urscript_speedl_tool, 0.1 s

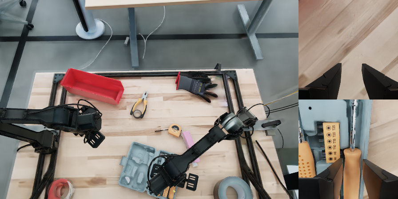R 121 1014 117, 14 99 -6, 95 -15 -28, 21. L -233 914 311, 22 95 22, 74 -1 -68, 27. Camera 1052, 1 89 45, 100 -1 0

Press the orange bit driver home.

speedl(in_tool([-0.010, -0.007, -0.008, 0.02, -0.05, -0.01]), a=5) # right
rq_move(189) # right
speedl(in_tool([0.000, 0.000, 0.000, 0.00, 0.00, 0.00]), a=5) # left
rq_move(166) # left
